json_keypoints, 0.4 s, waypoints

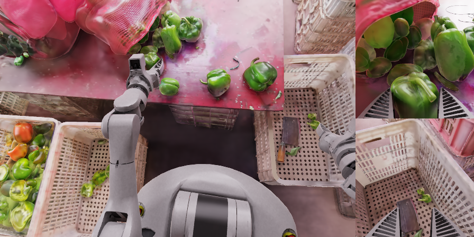R 518 -374 -19, 56 -18 -81, -31 -95 0, 50. L 705 291 44, 81 11 -57, 13 -99 0, 72. Camera 269 19 772, 28 17 -94, 15 -98 -13
{"right": {"points": [450.9, -352.4, 78.0, 528.6, -341.4, -19.2, 506.9, -407.5, -19.1]}, "left": {"points": [607.9, 278.2, 112.6, 711.4, 245.7, 43.6, 699.0, 337.2, 43.8]}}

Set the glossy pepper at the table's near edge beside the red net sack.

{"right": {"points": [451.8, -351.6, 78.3, 529.4, -340.4, -19.2, 507.1, -407.5, -19.0]}, "left": {"points": [592.3, 290.7, 127.9, 696.1, 260.8, 59.6, 684.1, 348.0, 59.9]}}
